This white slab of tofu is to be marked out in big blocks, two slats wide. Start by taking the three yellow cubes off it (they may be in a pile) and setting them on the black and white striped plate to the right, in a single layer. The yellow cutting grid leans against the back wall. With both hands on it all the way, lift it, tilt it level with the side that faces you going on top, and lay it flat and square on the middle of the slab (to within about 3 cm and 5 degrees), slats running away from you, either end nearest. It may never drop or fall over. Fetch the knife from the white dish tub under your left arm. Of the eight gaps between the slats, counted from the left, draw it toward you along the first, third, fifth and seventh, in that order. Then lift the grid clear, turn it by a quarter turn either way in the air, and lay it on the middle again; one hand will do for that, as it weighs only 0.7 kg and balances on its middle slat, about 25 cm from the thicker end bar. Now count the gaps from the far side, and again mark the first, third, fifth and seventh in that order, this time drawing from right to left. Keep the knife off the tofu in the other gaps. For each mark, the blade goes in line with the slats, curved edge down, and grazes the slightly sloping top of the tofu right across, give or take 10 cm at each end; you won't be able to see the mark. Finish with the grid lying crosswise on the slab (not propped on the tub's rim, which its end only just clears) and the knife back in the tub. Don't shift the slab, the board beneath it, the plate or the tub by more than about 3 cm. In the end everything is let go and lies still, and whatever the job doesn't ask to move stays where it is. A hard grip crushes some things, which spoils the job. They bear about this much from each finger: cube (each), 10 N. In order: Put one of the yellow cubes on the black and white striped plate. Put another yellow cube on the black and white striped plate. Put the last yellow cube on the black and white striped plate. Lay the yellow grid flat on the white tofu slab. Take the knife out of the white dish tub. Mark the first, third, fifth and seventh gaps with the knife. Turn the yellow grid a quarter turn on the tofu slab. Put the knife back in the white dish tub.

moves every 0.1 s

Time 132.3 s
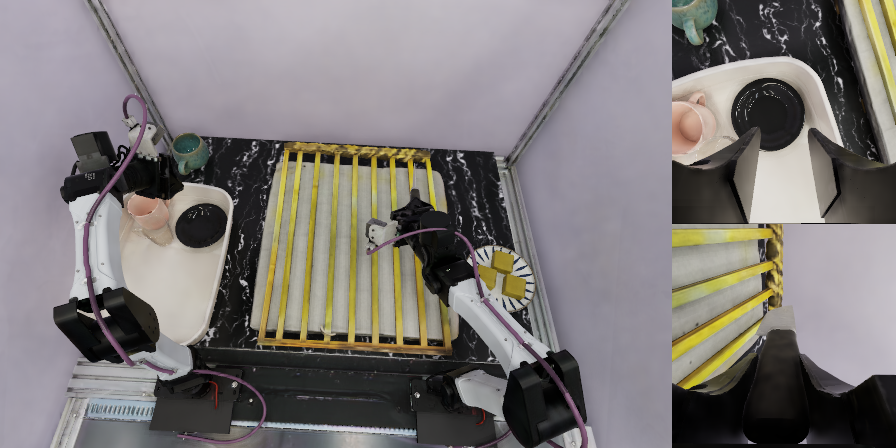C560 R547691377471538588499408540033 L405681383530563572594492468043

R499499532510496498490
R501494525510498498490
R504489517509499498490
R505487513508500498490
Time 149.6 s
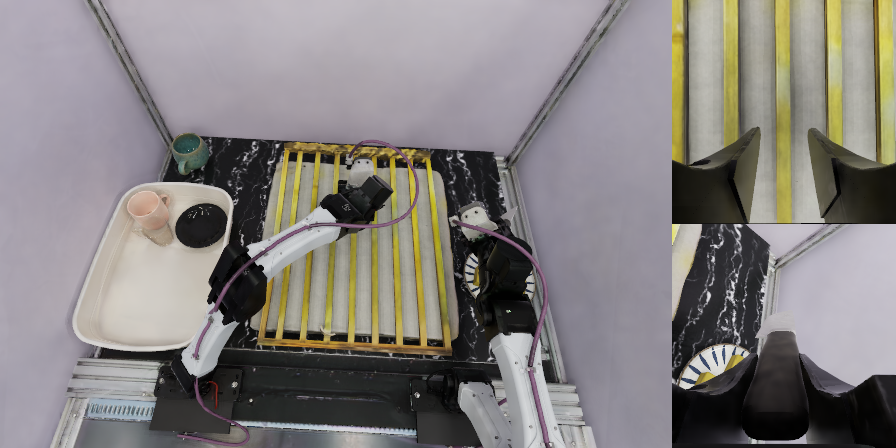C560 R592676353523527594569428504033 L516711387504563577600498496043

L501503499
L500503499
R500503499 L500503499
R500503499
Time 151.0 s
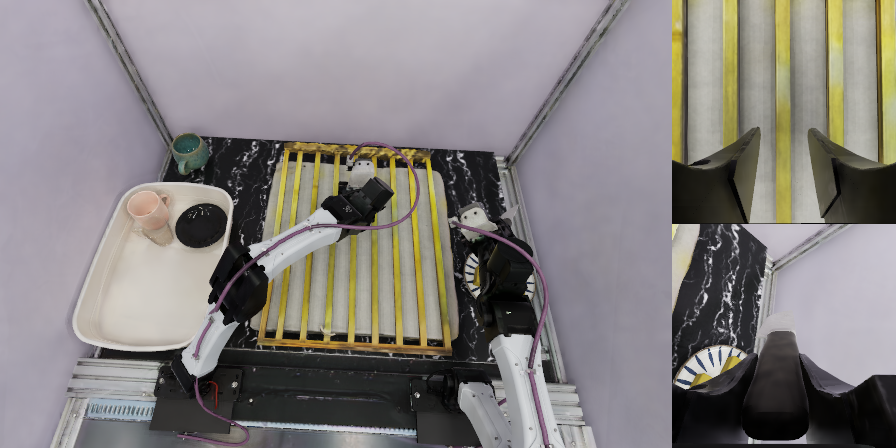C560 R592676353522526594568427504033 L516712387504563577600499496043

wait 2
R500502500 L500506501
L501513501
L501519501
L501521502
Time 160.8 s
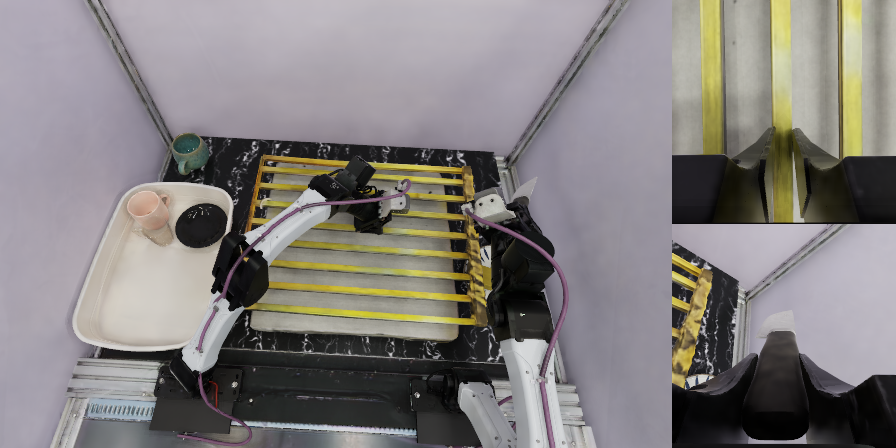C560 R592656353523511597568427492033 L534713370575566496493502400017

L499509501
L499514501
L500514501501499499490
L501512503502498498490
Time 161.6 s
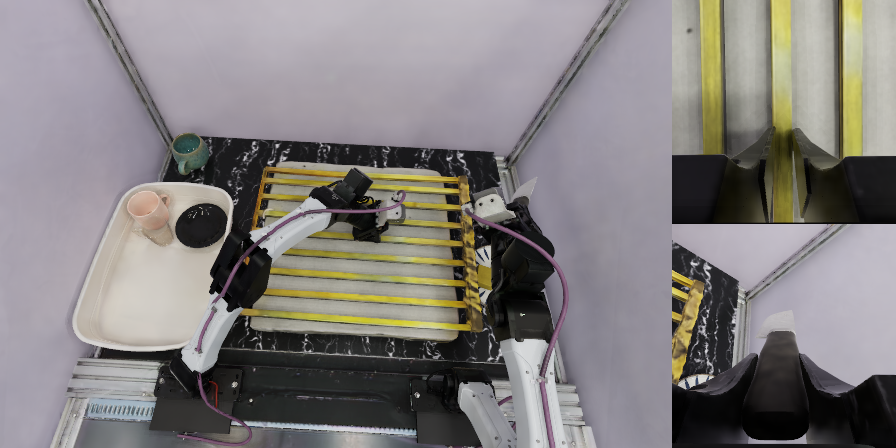C560 R592656353523511597568427492033 L534723369576565495493501400017

L499501505
L499501505
L499501505
L499501505
L499501505
L499501504
L500501504
L500501504502498500522
L500501504502498500522
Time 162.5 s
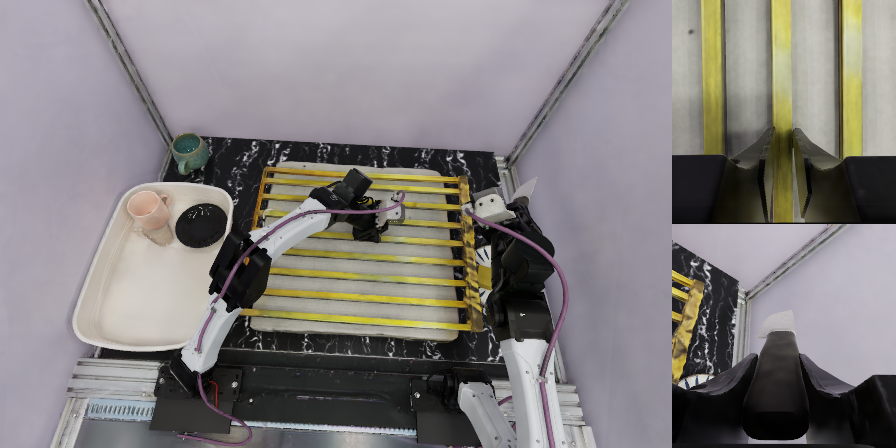C560 R592656353523511597568427492033 L535721370578563497493504400027

L499491504502499500520
L493494496496498505500
R498501501502501506490 L489491491491497509500
R496501501503502512490 L488482487488496510500
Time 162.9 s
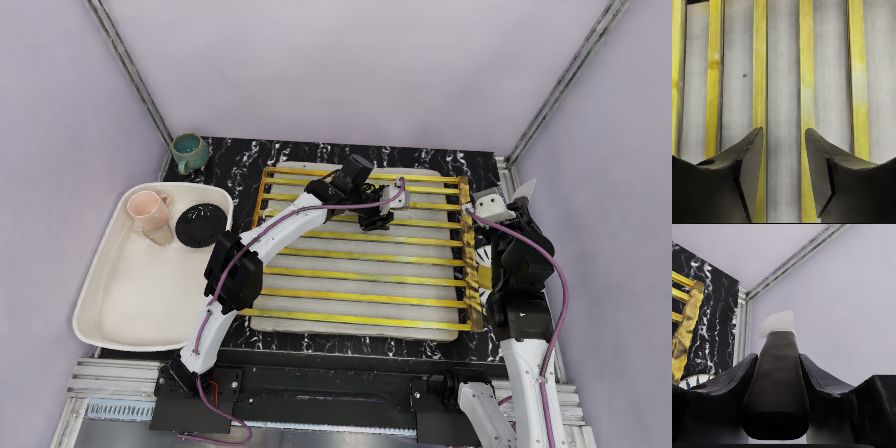C560 R592656353523511597569428491033 L539705374584555503494515401038

R491500502506504522490 L489477482481487508509
R488500503508505530490 L492480479474479506509
R485499504511506536490 L495492475467471504514
R485497503512507540490 L501497476465466501508
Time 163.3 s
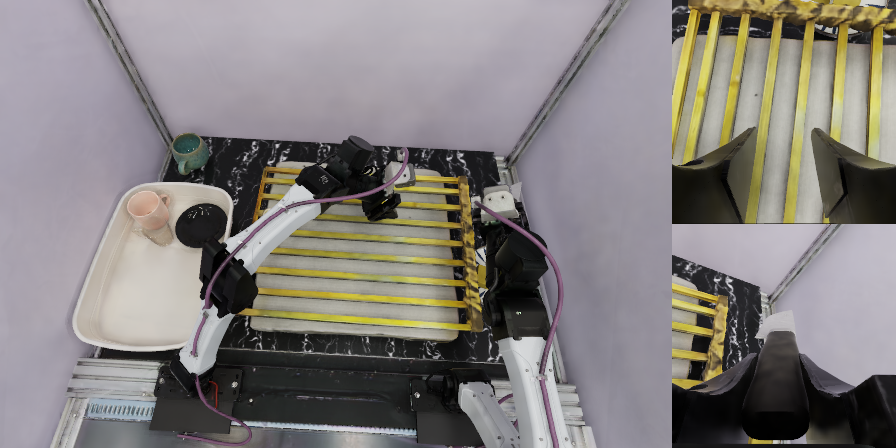C560 R588657354525511596584448484033 L540686371587549510510504401051

R485494503514508542490 L504500479464464498509
R485493503515508543490 L506502484465463495500
R485493503515508544490 L507506490465464491500
R485493503515508544490 L508511493465465489500
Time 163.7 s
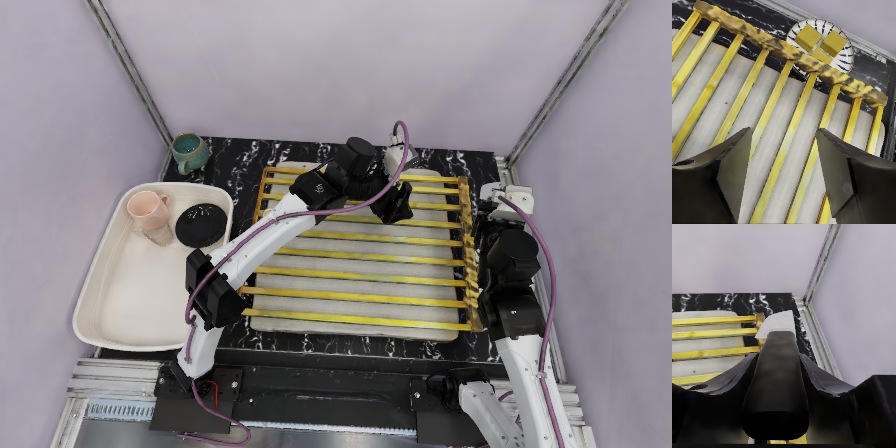C560 R583657355528508596595486473033 L542673364589540523534476409057

R485494503516508544490 L509514495465467486500
R485495503516508544490 L511512496466468484500
R485497503516508544490 L511511496466470481500
R486499503515508544490 L511510497467471479500
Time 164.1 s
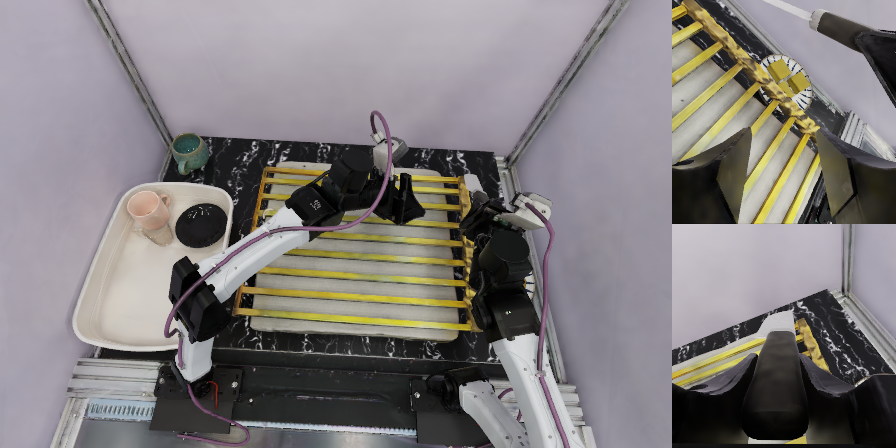C560 R578656356532505595590528468033 L545665359589528534545445429057

R486500503515507544490 L510512498467474477500
R487500503516507544490 L509513500467475476500
R487500503516507543490 L508515501468477475500
R487500502517507543490 L507517502468479474500
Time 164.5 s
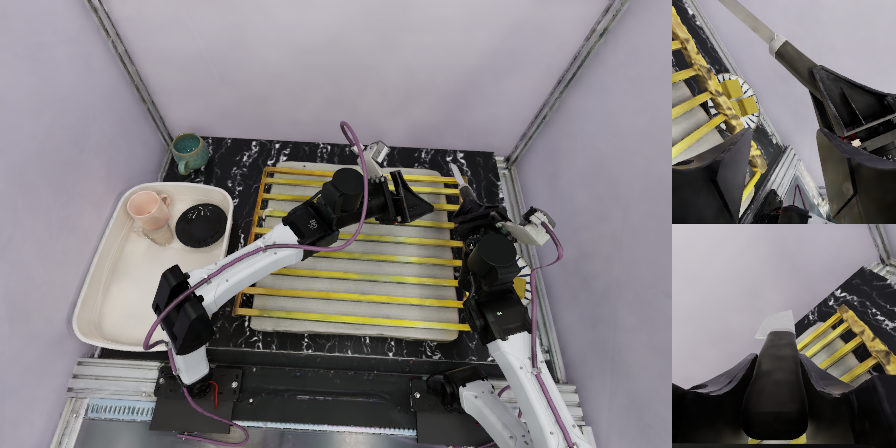C560 R573657357536503593570565471033 L546659355589513544535418455057

R488498502517506542490 L506518502468481473500
R489498501517506541490 L505519502468482472500
R492499501515506536490 L503520503468484471500
R493499501513505532490 L502521503469486470500
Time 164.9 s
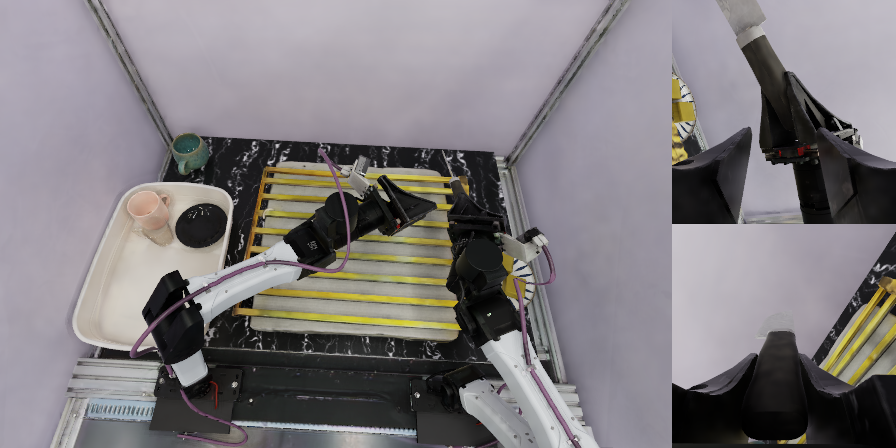C560 R569656357540501592541589481033 L547654351586498552509402481057

R496500501510504524490 L507521509470487470500
R498500501507504518490 L513520516470487470500
R499501501504503511490 L523522528475489479500
R499503501501502506490 L534535539479491489500
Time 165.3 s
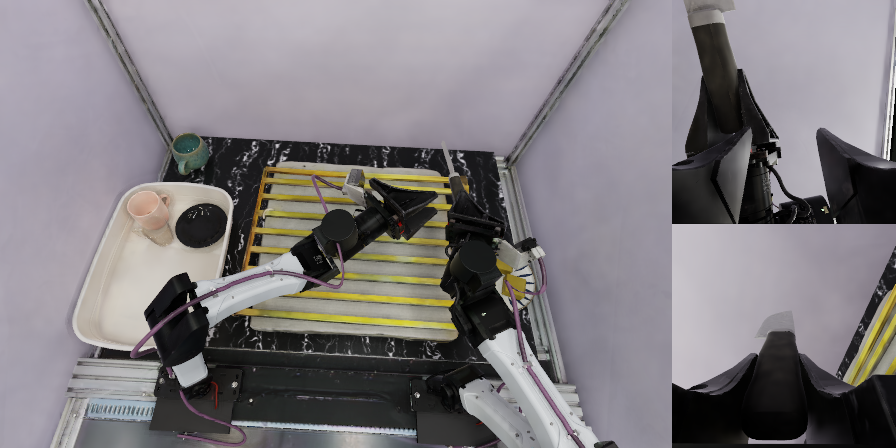C560 R568655357543500590525596488033 L548644350579479557475403499057

R500504501500501503490 L537550543483492500500
R500505500 L532556539486493506500
R499505500 L522559530488493510500
R499505501 L517557525489494511500
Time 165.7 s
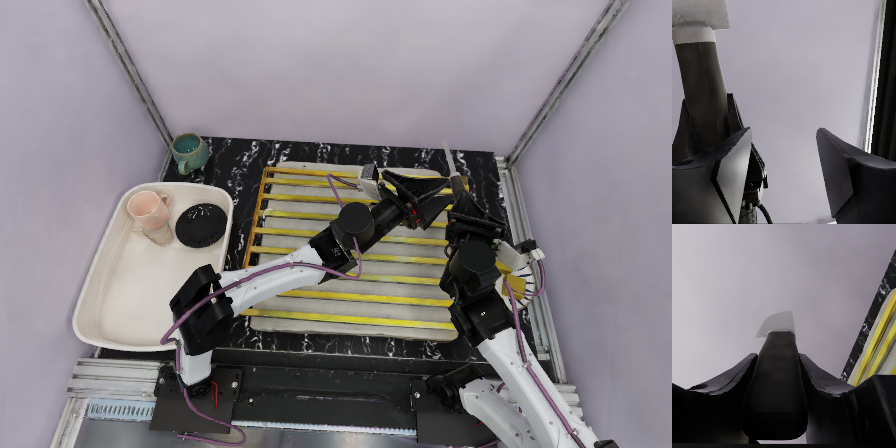C560 R569655357544500590522597489033 L554643354577476559467406504057

R499504501 L516559522489494512500
R499504501 L516562522489494513500
R499503500 L516563522489494513500
R499502500 L516563522490494514500
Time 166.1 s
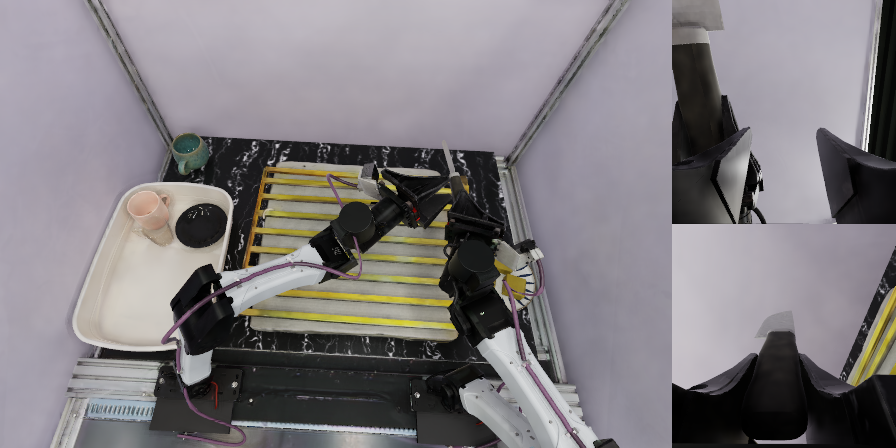C560 R568656357543500590522597489033 L554643355576476561467406505057

R500502500 L516561520490495513500
R500502500 L513553516491496512500
R500502500 L508538510494498509500
R500502500 L504519504497499506500
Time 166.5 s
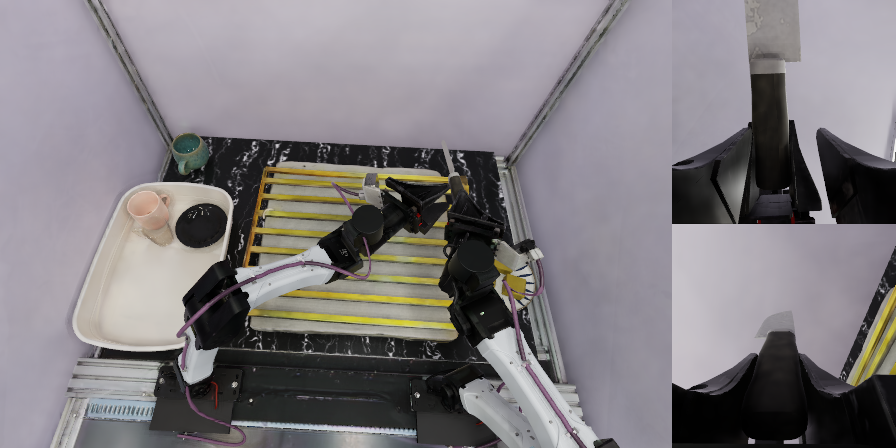C560 R568656357543501590522597489033 L557657360575489565476403511057

R500502500 L501505500
hold
L500498499
L500497498
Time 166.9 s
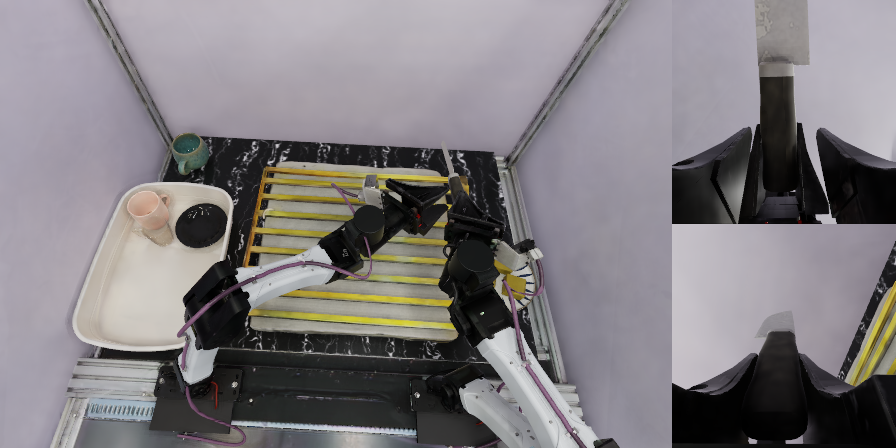C560 R568656357543501590522597488033 L558658360575491565478403512057

L499496498
L500496498
L500497499
L500497498
L499496499
L500496498
L500497498
L499497499
L499497499
L499497499
L499497499
L505499502499501499500
L510502505
L517502511
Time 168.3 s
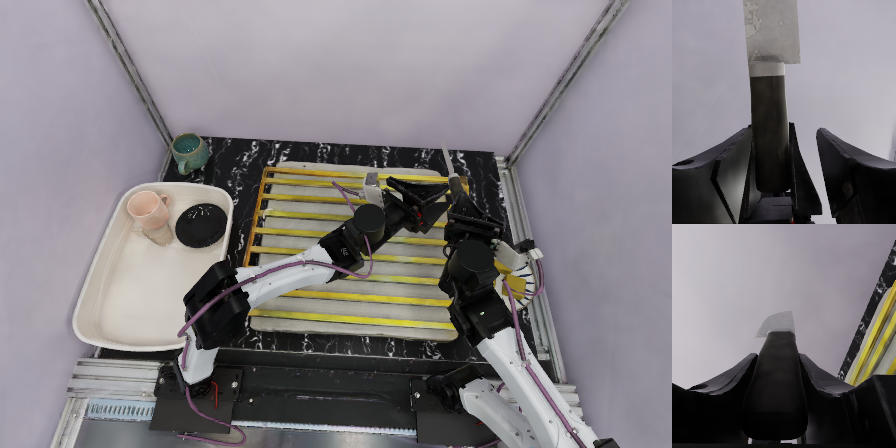C560 R568656357543501590523597488033 L558656360575488565476403510057

L524509517
L528516522496501502500
R495500501500496500490 L529515524496501502500
R488500502499493500490 L525513519496501502500
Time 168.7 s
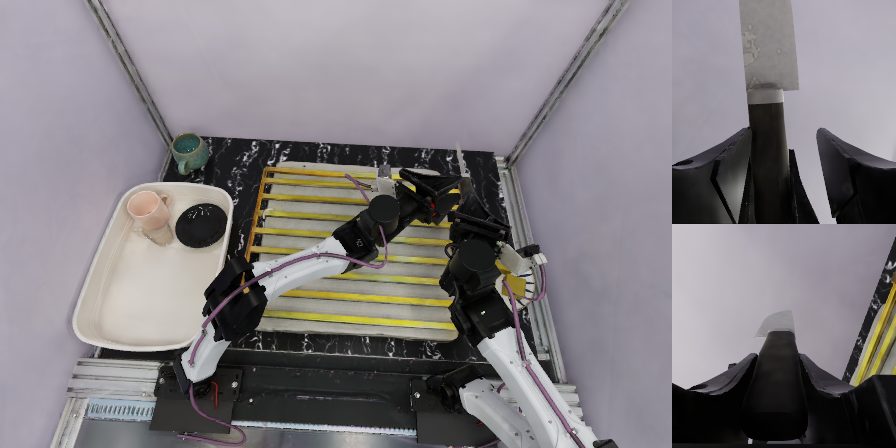C560 R571656357549501587522597487033 L566656366575488565476403509057

R485502502499491499490 L519510514497502501500
R492502501499496500490 L511511508496502502500
R499500500 L507512505496502502500
L506513502496502502500
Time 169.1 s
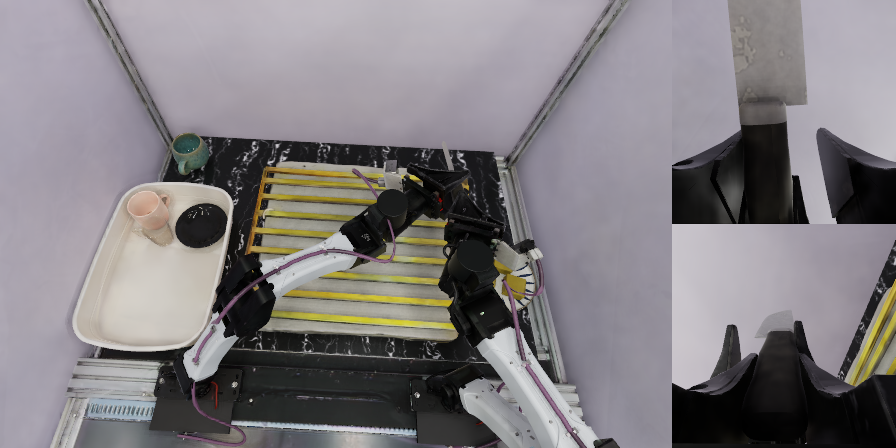C560 R568656357543501590522597488033 L569655368575488565476403509057

L506513502496502502500
L505513502496502501460
R502499500 L505512502497502501460
L504508501497501500460
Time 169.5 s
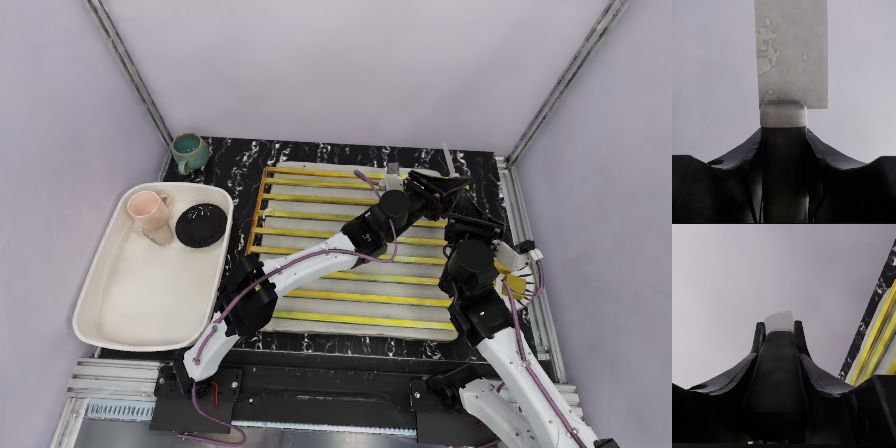C560 R568656357544501590522597488033 L570658368576492564479403513031

L501500501500500499469
L501500501500500499469
L500500501500500499469
hold
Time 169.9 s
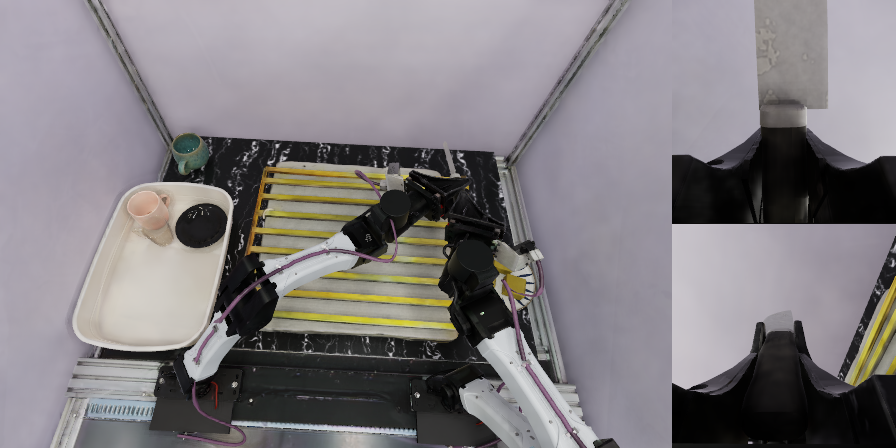C560 R569657357545502589522597487033 L570659368577492564478403513031

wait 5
R499498500
R499498500
hold
R499498500
R499498500
R499498500
hold
hold
hold
hold
R499499500500499500526
R499499500500499500526 L500500501
R495499490500499500525
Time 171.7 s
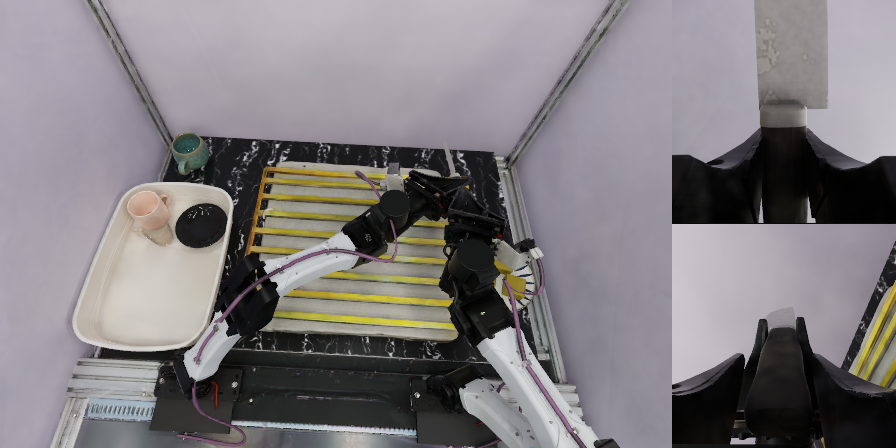C560 R568656357542501591522597488056 L570659368576491564477403513031

R494501480
R489503461 L500499498
R488506447498505500500 L501498497
R499512454492505490495 L501500498
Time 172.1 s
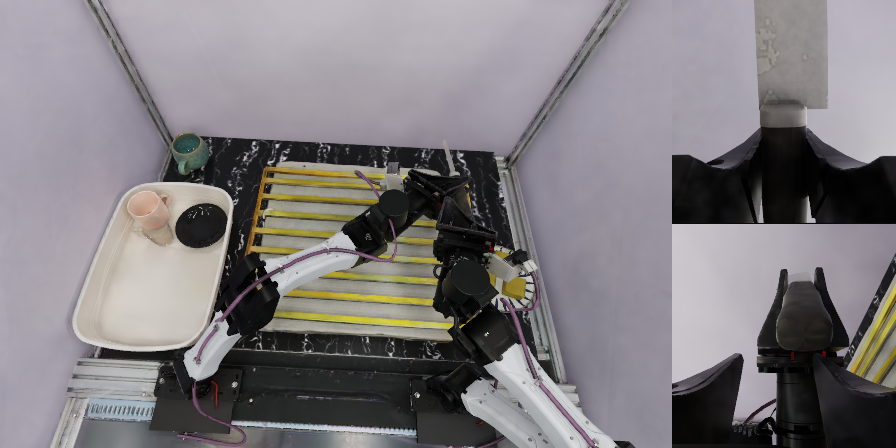C560 R557652346531499595521597494057 L570658369576489564476404513031

R514521468486506479495 L500502499
R531527492481507467490
R532528506477503460493
R532525512476498458491
